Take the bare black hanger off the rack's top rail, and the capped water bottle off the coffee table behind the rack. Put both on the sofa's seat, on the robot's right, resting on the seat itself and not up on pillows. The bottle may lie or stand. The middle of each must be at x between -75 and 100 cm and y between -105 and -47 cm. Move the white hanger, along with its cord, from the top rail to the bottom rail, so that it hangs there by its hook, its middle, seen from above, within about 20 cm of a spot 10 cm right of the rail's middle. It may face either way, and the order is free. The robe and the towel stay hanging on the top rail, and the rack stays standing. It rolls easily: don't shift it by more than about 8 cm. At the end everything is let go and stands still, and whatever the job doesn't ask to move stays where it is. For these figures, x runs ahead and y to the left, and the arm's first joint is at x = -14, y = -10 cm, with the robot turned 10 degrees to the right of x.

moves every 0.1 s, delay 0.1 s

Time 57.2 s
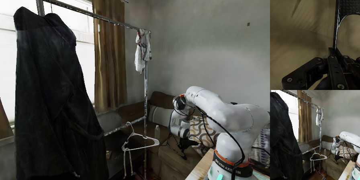C511 R623713498500600504400500496006e595555438

hold
hold
R500499500500500500530
R500498499500500500530
R500498499500500500528
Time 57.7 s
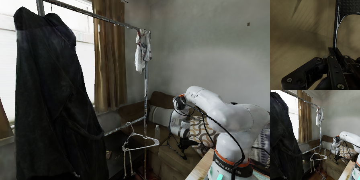C511 R623713498500600504400500497017e595554438

R500497499500500500518
R499478498500500500512
R498459496
R492437487500500500526
R487422478500499500523
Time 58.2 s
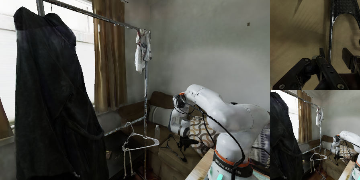C511 R622706498499600504400499497041e594546437

R483413467499499500540
R480409459499499499538
R486433465499500499528
R493457475499500499518
R501480485499500499509
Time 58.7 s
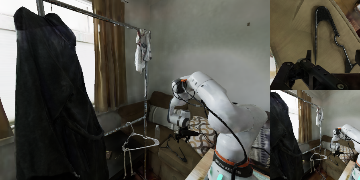C511 R614679489498600504400498496089e589523432

R507494494
R509501500
R508502504
R505501506
R503502506
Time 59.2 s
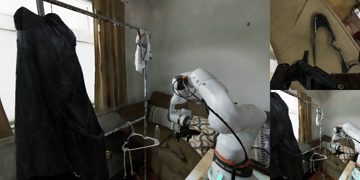C511 R616677486499600503400499497089e589518430

R501502505
R500502505
R500503504
R501503503
R501503502
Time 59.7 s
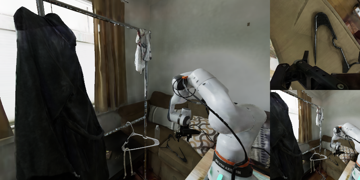C511 R615677487499600503400499497089e588518430

R502503501
R501502500
hold
hold
hold
